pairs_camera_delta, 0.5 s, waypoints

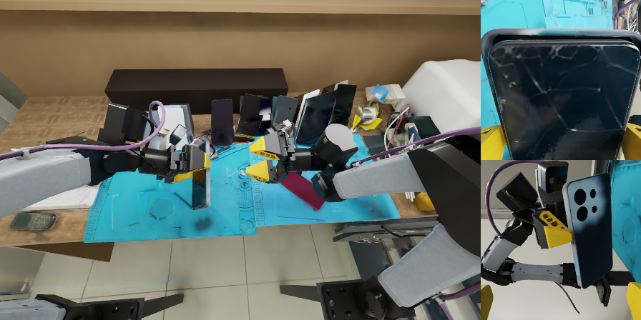R 29 1 467, -100 1 -7, -5 50 86, 92. L -108 21 497, 78 16 60, 62 -31 -72, 76. Camera 565, 4 -53 -85

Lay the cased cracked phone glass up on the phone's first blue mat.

R: position x=-2 y=+5 z=+10 rotation rx=-2.7 ry=+0.4 rz=-1.5 grip=+1 | L: position x=-69 y=+35 z=+24 rotation rx=-10.0 ry=-33.0 rz=+16.4 grip=-6
